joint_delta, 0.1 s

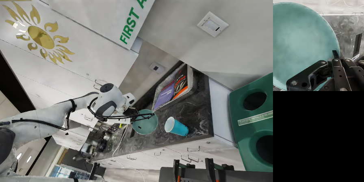R joints 4 -10 13 -147 65 131 -33, 410 256 493, 0 69 -72, -1 72 69, 3. Camera 67 -538 737, 57 80 -21, 24 -40 -88

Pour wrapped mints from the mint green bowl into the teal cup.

R536554614535278650771497
